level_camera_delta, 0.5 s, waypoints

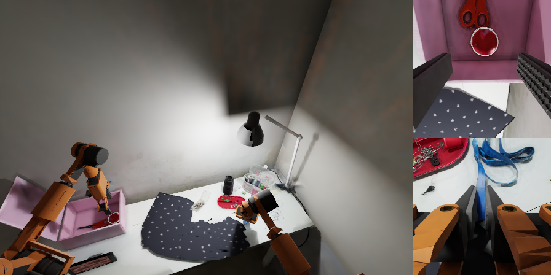R 195 870 457, 18 91 38, 92 -1 -40, 8. L -407 768 458, -1 100 0, -30 0 96, 65. Base. Camera 890, 1 64 77, 100 -1 0

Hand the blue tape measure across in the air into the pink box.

R496470499500498500493 L500491503501500500499 B500500500
